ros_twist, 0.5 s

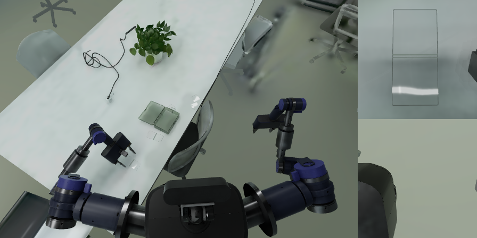R 421 -470 117, 2 -1 -100, -1 -100 1, 90. L 316 343 56, -24 -35 -90, -82 57 0, 90. Camera -91 33 1286, 47 0 -88, -5 -100 -2

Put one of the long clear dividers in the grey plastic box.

right_twist: {linear: {x: 0.000, y: 0.000, z: 0.000}, angular: {x: 0.00, y: 0.00, z: 0.00}}
right_gripper: {position: 0.090}
left_twist: {linear: {x: -0.008, y: -0.003, z: -0.035}, angular: {x: -0.01, y: 0.00, z: -0.02}}
left_gripper: {position: 0.090}
